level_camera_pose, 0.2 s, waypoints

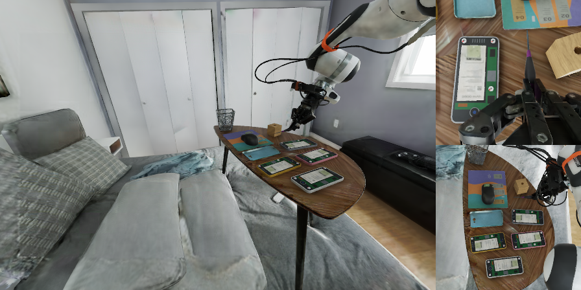R 341 273 740, -54 83 -13, -24 0 97, 11. Camera 327, -2 42 91, 100 5 0
R585568435446583487476500597011

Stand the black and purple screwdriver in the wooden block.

R584557436464593493477499597000
